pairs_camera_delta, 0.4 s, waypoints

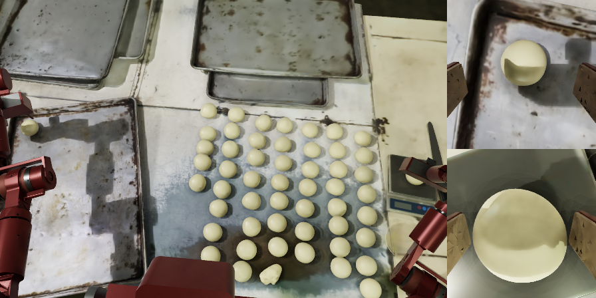R 628 86 1160, 20 9 98, 86 45 -22, 66. L -685 -102 1191, -12 21 97, 94 -30 18, 74. Camera 1114, 2 -46 -89

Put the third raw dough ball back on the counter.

R: position x=+0 y=+0 z=+0 rotation rx=+0.0 ry=+0.0 rz=+0.1 grip=-11 | L: position x=+0 y=+0 z=+0 grip=+1
